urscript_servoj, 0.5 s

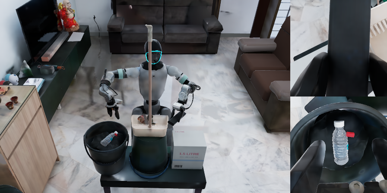R joints -44 -89 48 24 -10 -59 58, 236 -297 837, 11 13 -99, 65 74 17, 55. L joints -47 51 -22 -12 -64 68 5, 338 105 863, 57 -39 -72, -58 -81 -3, 45. Camera 1514 -216 1900, -81 8 -58, 10 99 0
servoj([-0.7731, -1.5542, 0.8396, 0.4254, -0.1771, -1.0334, 1.0129]) # right
rq_move(67) # right
servoj([-0.8206, 0.8850, -0.3770, -0.2073, -1.1153, 1.1947, 0.0957]) # left
rq_move(101) # left

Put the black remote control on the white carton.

rq_move(64) # right
servoj([-1.0409, 0.6042, -0.8065, 0.6490, -0.6916, 0.8305, -0.3228]) # left
rq_move(255) # left
